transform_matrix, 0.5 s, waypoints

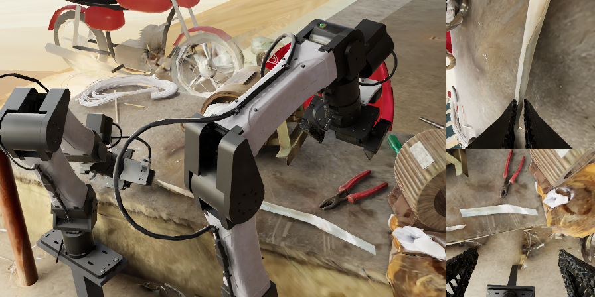R 274 -249 301, 45 2 -89, 1 -100 -2, 94. L 257 281 26, 72 -3 -69, -68 -22 -70, 11. Camera -459 -501 757, 69 49 -53, 58 -82 0
right matrix: 0.891 0.006 0.454 0.274 -0.005 -1.000 0.022 -0.249 0.454 -0.021 -0.891 0.301; gripper: 0.094
left matrix: 0.133 -0.682 0.719 0.257 -0.974 -0.223 -0.031 0.281 0.181 -0.696 -0.694 0.026; gripper: 0.011

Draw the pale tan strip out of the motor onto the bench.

right matrix: 0.891 0.006 0.454 0.274 -0.005 -1.000 0.022 -0.249 0.454 -0.022 -0.891 0.301
left matrix: 0.137 -0.685 0.716 0.257 -0.974 -0.226 -0.031 0.282 0.183 -0.692 -0.698 0.025; gripper: 0.024
